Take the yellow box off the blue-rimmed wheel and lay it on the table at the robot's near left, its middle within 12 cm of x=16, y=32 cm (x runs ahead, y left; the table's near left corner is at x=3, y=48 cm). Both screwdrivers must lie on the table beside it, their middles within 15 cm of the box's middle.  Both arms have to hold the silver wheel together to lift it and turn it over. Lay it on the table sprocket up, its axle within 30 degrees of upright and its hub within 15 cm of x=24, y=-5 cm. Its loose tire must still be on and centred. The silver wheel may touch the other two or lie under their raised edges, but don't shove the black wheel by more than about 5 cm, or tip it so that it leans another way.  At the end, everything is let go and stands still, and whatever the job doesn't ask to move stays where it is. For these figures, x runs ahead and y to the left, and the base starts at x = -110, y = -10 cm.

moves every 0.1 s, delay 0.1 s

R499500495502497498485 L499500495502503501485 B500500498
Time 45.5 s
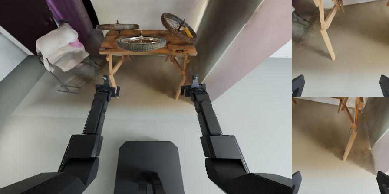C560 R576627348510553584598482499096e582602229 L439629349493556583599516498096e430602231

R500499490504494496485 L498498492504506503485
R498501481505490494493 L494499483506509506493
R498501475506488492500 L488498477508512508500
R496499470508485490500 L488498470509516509500
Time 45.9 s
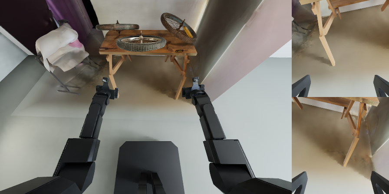C560 R575626344503546589597477509084e587601224 L437628345499548588597522489084e425600226

R494497467510482489500 L489496468511518510500
R494498463510481488500 L488497465511519511500
R494498462511480487500 L489497465511520512500
R491498463511479488500 L489497465511520512500
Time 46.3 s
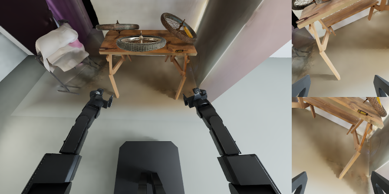C560 R571623329481528594585457530084e599594211 L433625331521529593585541468084e408591213

R491499463511480488500 L489497464511520512500
R491499463511480488500 L490499463511520512500
R490500462510480488500 L489501464511519511500
R492499463510480488500 L488502464510519511500
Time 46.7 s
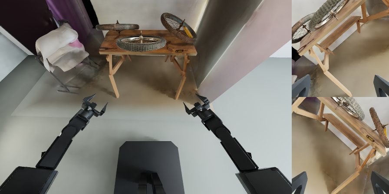C560 R567622317460518590568440542084e608587204 L431621319542515589568559458084e398582207

R492498463511480488500 L486504463509519512500
R491499463511479488500 L485504463510519512500
R490500462510479489500 L486504464510519511500
R491500462510480488500 L486505464509519511500
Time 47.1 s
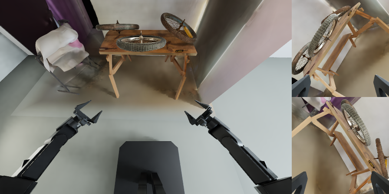C560 R563620303437510577544423546084e616579201 L428620305564507576545577455084e389573203

R491500462510480489500 L485505463509518512500
R490500462510480490500 L485504465509518511500
R491500465510481489500 L486504466509518510500
R493500468509483490500 L486503471508515510500
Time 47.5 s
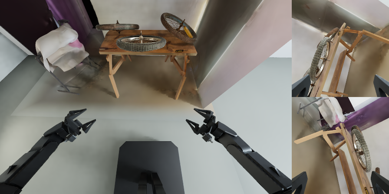C560 R560619290420510559519410540084e622573200 L424619291582505557520590462084e385567202

R494499471508485492500 L487503473506512509500
R494500476506487494500 L489503477505511507500
R494501478504489495500 L490502482504509506500
R496500484503492495500 L491502489503506505500
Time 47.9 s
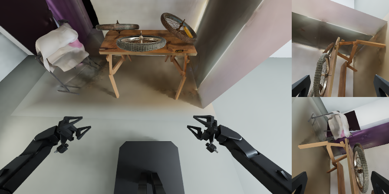C560 R558618281412512546504405532084e625570200 L422619282590508544506595470084e383564202

R497500486502494497500 L493502490501505504500
R498500491501496498500 L494502494500502503500e493492505
R498502493 L495501497e494492505
R499502494 L496503496
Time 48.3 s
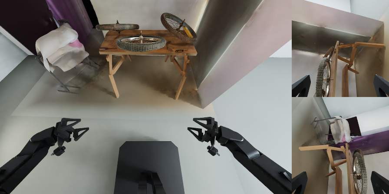C560 R557617279411512543501405530084e626568200 L420619280591510541502596472084e382563203

R499502494 L498503496
R499502494 L498503497
R499502494 L498503497
R499501496 L497502498
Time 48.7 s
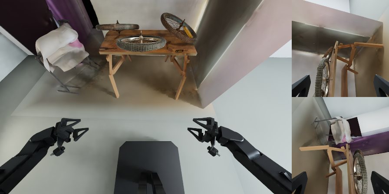C560 R557617278410513542500405530084e627568200 L420619280591510541502596471084e381562203

R499501498 L498501499
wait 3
B505500499
B510500499
B515500500
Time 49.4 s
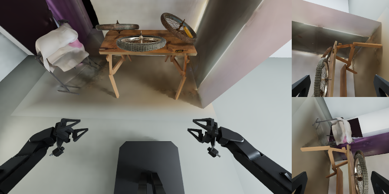C560 R557618279410514542500405531084e627568201 L420619280591511540501596471084e381561205

B519501500
B520501499
B520501500
B520501500
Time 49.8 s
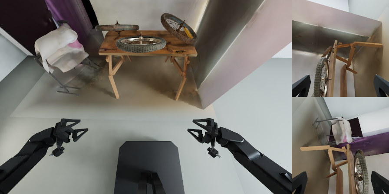C561 R558624279409514540499405531084e629574201 L421626278590511542502596471084e383568202

B520501499
B521501499
B521502499
B521502500
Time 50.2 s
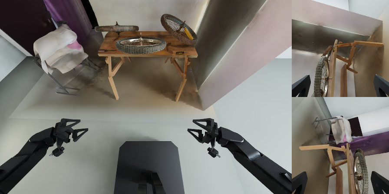C559 R558619279409514540499405531084e629569202 L421620279590511542502596471084e383562202

B521502500
B520502500
B520501500
B520501499
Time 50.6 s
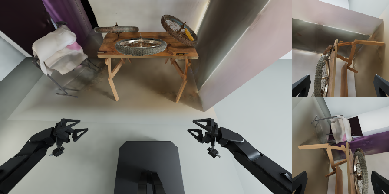C560 R556622281410514541499405531084e626572203 L418623281590511541502596471084e380565205

B520501499
B521502499
B521502500
B521502500
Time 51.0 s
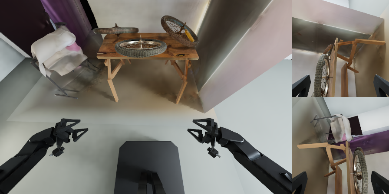C560 R556620278410514541500405531084e626570200 L419622280591511541501596471084e380564203

B521502499
B520501500
B520501500
B520501500
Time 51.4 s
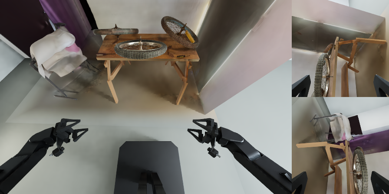C560 R556622273410514541500405531084e627572195 L419624274591511541501596471084e381566198

B520502499
B520502499
B521502499
B521502500
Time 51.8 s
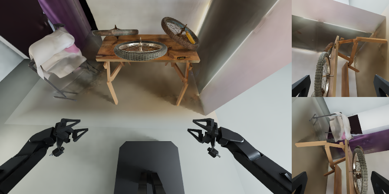C559 R556620282409514540499405531084e627570205 L419621282590511542502596471084e381563205

B521502500
B521501500
B520501499
B520501499
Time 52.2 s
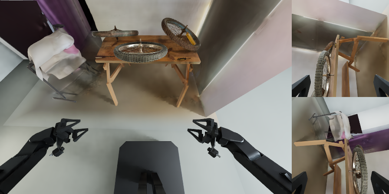C560 R562621281410514541499405531084e632570203 L425622281590511541502596471084e386564205

B520502500
B520502500
B521502499
B521502499
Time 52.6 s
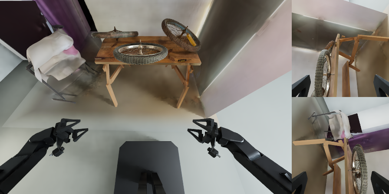C560 R556623280410514541499405531084e626573202 L419625280590511541501596471084e380567204

B521501500
B521501500
B520501500
B520502499
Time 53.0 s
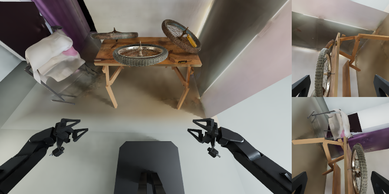C560 R555620278410514540499405531084e626570200 L418622278590511542502596471084e380564201

B520502499
B520502500
B520502500
B521501499
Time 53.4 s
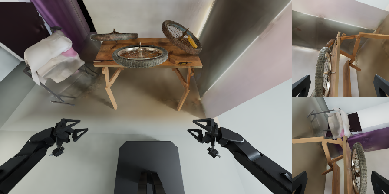C560 R555622280410514541499405531084e626572202 L418624280590511541502596471084e380566204

B521501500
B521501500
B521502500
B520502499
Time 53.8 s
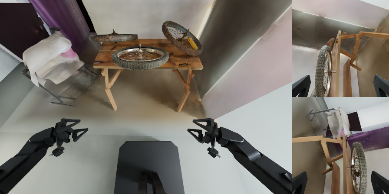C560 R553620275410514541500405531084e623570197 L416621276591511541501596471084e377563200

B520502499
B520502500
B520501499
B520501499
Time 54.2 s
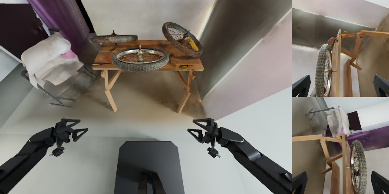C561 R556621279410514540499405531084e627571202 L419623279590511542502596471084e381565203

B521501500
B521502500
B521502500
B521502499
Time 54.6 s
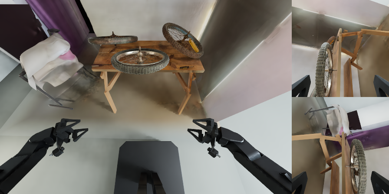C560 R556621280410514541499405531084e627571202 L419622281590511541502596471084e381564204

B520502499
B520501499
B520501499
B520501500
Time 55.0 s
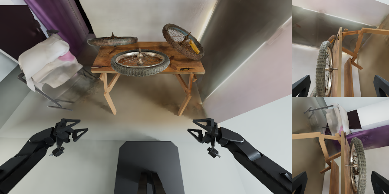C560 R556620278410514540499405531084e627570201 L419622279590511542502596471084e381564202

B521501500
B521502500
B521502500
B521502499
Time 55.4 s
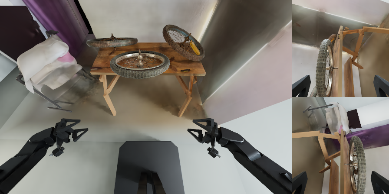C560 R557621281410514541499405531084e628571204 L420622282590511541502596471084e382564205

B520502499
B520501499
B520501500
B520501500
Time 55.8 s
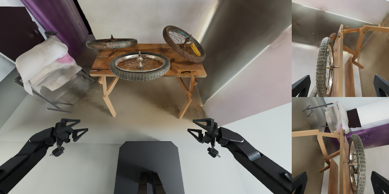C560 R555622279410514541500405531084e625572201 L418623281591511541501596471084e379565205

B520502500
B521502500
B521502499
B521502499
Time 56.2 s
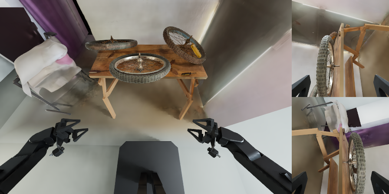C559 R553625277410514540499405531084e624575200 L416627277590511542502596471084e378569200

B521501499
B520501500
B520501500
B520501500
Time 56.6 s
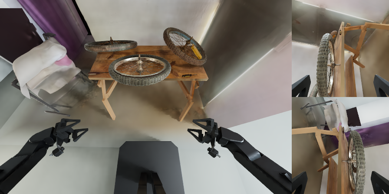C560 R557623278410514541500405531084e627573200 L420624279591511541501596471084e381566203

B520502499
B521502499
B521502500
B521502500
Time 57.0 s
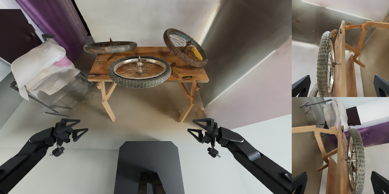C560 R557621280410514541499405531084e628570202 L420622280590511541502596471084e382564204

B521501499
B520501499
B520501500
B520502500
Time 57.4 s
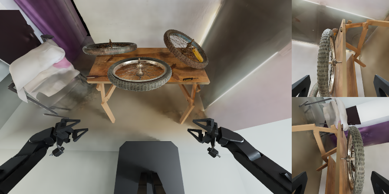C559 R557624282410514541499405531084e627573204 L420625283591511541501596471084e381567207

B520502499
B520502499
B520502500
B521501500
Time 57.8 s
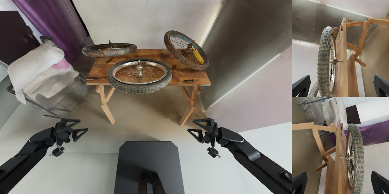C559 R556620281410514541499405531084e627570203 L419622281590511541502596471084e381564205

B521501499
B521501500
B521501500
B520502499
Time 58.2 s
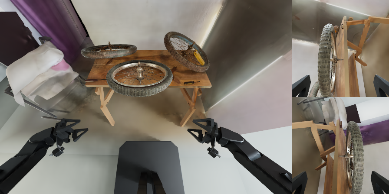C560 R556623280410514541499405531084e627572203 L419624281590511541501596471084e381566205

B520502499
B520502500
B520502500
B521501499
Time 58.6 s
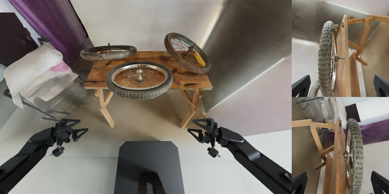C559 R553619281410514541499405531084e624569204 L416621282590511541502596471084e378563205

B521501500
B521501500
B521501499
B520502499
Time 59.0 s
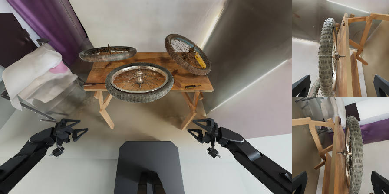C560 R555625279410514542500405531084e625574200 L418626281591511540501596471084e379568204

B520502499
B520502500
B520502500
B520501500
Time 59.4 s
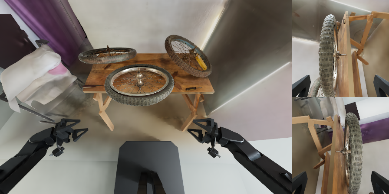C561 R554621278410514541499405531084e625571201 L417623279590511541502596471084e379565202

B521501500
B521501499
B521501499
B521502499
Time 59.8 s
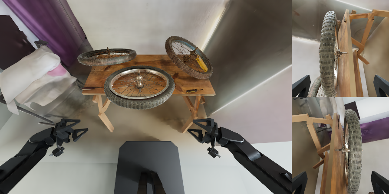C560 R553623278410514541499405531084e624573201 L416625279590511541501596471084e378567203

B520502500
B520502500
B520502499
B520501499
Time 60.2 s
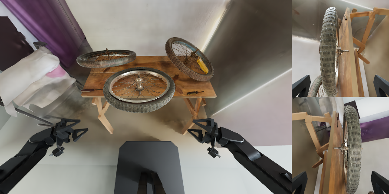C559 R558619281410514540499405531084e629568204 L421620281590511542502596471084e383562204

B521501500
B521501500
B521501499
B521501499
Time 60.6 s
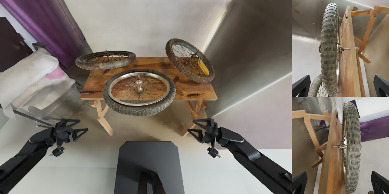C560 R554623279410514542500405531084e624573200 L417624281591511540501596471084e378566205

B520502500
B520502500
B520502500
B520502499
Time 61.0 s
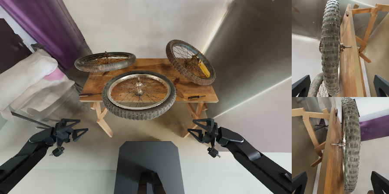C560 R555619279409514540499405531084e627569202 L418621278590511542502596471084e381563202

B520501499
B521501500
B521501500
B521501500
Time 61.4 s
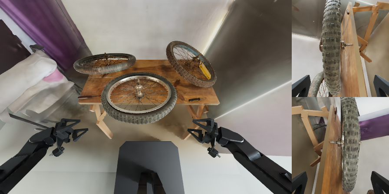C560 R557622279409514539499405531084e629572203 L420623278590511543502596471084e383565201

B521501499
B520502499
B520502500
B520502500
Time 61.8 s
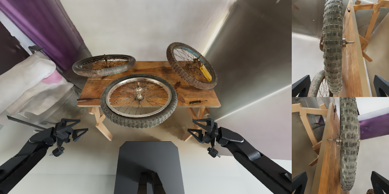C560 R555620276410514541499405531084e626570198 L418622277590511541501596471084e380564200

B520502499
B520501499
B521501500
B521501500
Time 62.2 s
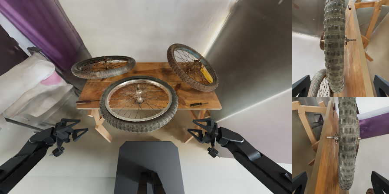C560 R560622276409514540499405531084e632572200 L423624275590511542502596471084e386566198

B521501499
B521501499
B520501500
B520502500
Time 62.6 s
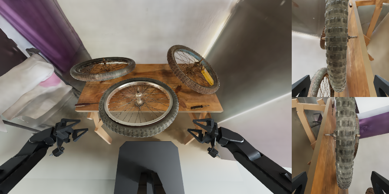C560 R557623280410514541499405531084e627573202 L420624281591511541501596471084e381566204

B520502500
B520502500
B521502499
B521501499
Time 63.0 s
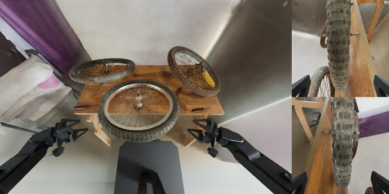C560 R556622280410514540499405531084e627572202 L419623280590511542502596471084e381565203

B521501499
B520501500
B520501500
B520501499
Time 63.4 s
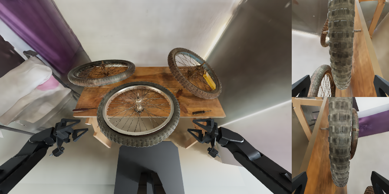C560 R560626279410514542500405531084e630576201 L423627282591511540501596471084e383569205

B520501499
B521501500
B516501500
B511501500
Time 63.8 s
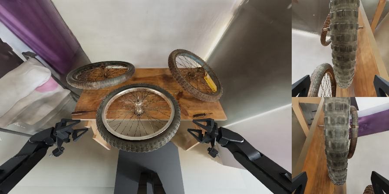C560 R557622278410514541499405531084e628572200 L420624279590511541501596471084e382566202

B506501500
hold
hold
hold
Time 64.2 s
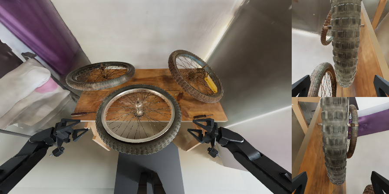C560 R555623277411514542500405531083e624573199 L418624281591511540501596471083e379566205

hold
R492503501500500500495 L508502501500501500496
R484505502500500501495 L517504502
R472507504 L530507503499501500500
R465508508 L539506506
R464505511 L544503510501502497500
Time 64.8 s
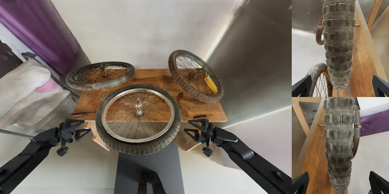C560 R548626279411514542499405531079e621577200 L425627281591516539497595468080e379568206

R467503513 L542502512501502497500e510517508
R470501513 L536501513
R472500512 L533501511
R478500508 L527501508
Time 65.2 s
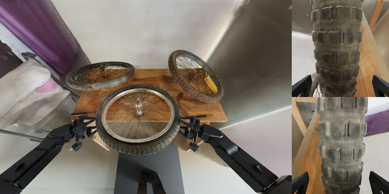C560 R537628284411514542500405531079e616584203 L437629286591515538497595468080e382572208

R483499506 L522500505
R491500503 L514500503
R494499502 L510499502
R496499501 L508499501
